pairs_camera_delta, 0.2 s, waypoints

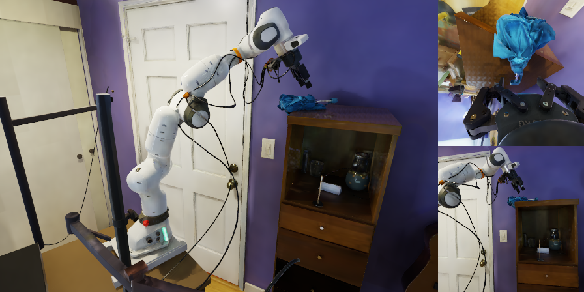R 379 -257 1043, 53 81 26, 3 -33 95, 86. Camera 184, 0 -95 -31

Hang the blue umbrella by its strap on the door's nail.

position x=+1 y=+12 z=+3 rotation rx=-0.4 ry=+0.2 rz=-0.3 grip=-1
